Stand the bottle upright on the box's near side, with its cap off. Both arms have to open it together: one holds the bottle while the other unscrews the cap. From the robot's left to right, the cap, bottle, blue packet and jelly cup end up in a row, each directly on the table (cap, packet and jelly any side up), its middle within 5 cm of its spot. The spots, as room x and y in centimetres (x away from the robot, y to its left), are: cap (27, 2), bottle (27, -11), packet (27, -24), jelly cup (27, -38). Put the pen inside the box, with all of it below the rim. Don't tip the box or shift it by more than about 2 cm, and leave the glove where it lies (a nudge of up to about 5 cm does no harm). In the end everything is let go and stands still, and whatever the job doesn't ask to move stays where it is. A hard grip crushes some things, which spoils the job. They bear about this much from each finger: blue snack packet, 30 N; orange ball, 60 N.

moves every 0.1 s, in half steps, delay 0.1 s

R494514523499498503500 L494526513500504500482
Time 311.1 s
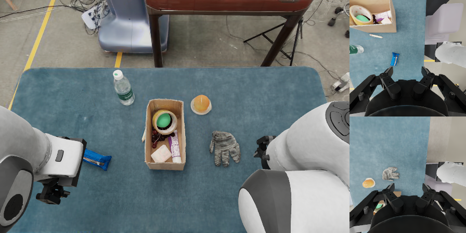C566 R555647270502600498501498400085e556559154 L433648270498600496495496400085e430558156

R488528547501496504500 L489554524502510499482
R485532550501496504500 L489558527502510499485
R480542564497494507500 L482580531500512500494
R474550573496492508500 L478590536500514500500
R470554585497490509500 L476598540500518500500
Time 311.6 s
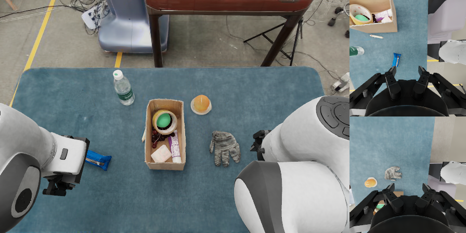C566 R554650276501600500502500400085e556556160 L432654274498600497492497400067e430557161

R475546571497492509500 L478582532500514500500
R476546573497492509500 L478584532498514501500
R476548576497492509500 L477586534500516500500
R474550584498492511500 L476594540500518500500
R479544569497494509500 L479578530500514500500
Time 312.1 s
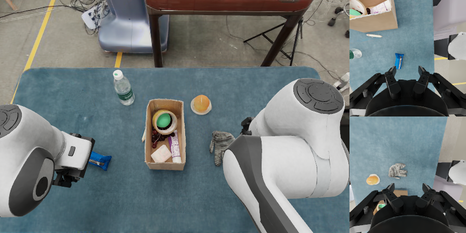C566 R550658288498600499507500400085e556552176 L429668280499600498484498401067e430553174

R479548574497494509500 L479584530500514500500
R477550578498494508500 L478586536501516502500
R474554587498492508500 L477594542501518502500
R478546572498494508500 L480578532500516500500
R477550575497492509500 L480582535500516500500
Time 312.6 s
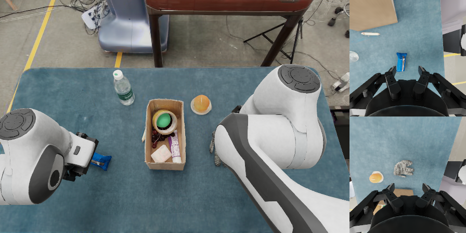C566 R546665300494600499510500400085e555551192 L426682286499600499476499403067e429551190

R478552579497492509500 L480584542500516500500
R476556590498492508500 L480592549500518500500
R481548573500494507500 L485574539500514500500
R480552575498494508500 L488570537499512498500
R478554579498492508500 L490566535501510497500
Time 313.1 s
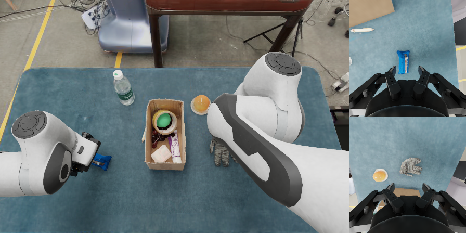C566 R542673312490599497514499401085e554554209 L422696291499600499468499405067e429553207

R475556589498492508500 L488566537501510497500
R481546573500494507500 L490552528501508497500
R479552576500494507500 L493538522
R476554580500492507500 L495524515
R472558588499492510500 L496514512
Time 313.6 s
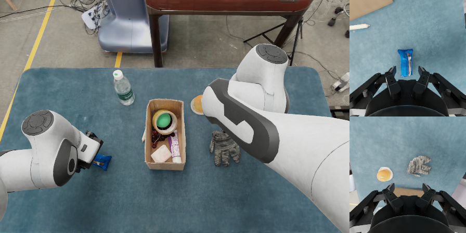C566 R539680324486599496518499402085e553559223 L421703295500600499464499407067e429556216

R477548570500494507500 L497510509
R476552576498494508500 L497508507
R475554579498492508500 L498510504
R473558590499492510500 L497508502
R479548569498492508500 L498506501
